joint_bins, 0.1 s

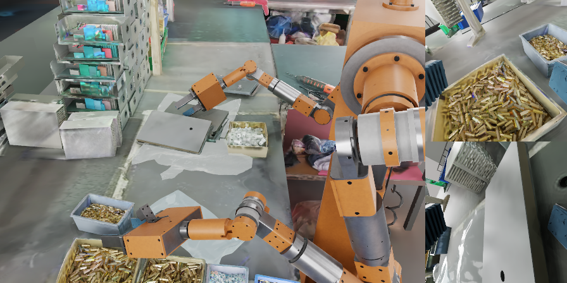R joints 116 -85 -80 -84 46 67 7, 605 -228 101, 70 54 -46, 2 -67 -75, 88. L joints -70 -98 99 -140 13 52 20, 464 394 144, 93 1 -36, -11 -94 -32, 88. Camera 75 867 760, 30 -78 -55, -94 -35 0

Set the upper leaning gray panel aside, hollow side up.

128 127 128 128 128 127 128 255 128 128 128 128 128 128 128 255
